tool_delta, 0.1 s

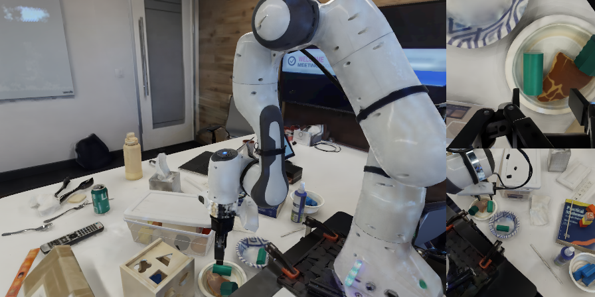R 14 581 615, 0 100 3, -9 3 -100, 56. Camera 667, 1 35 94, 100 -4 0

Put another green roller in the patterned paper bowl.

R499497507501500502499
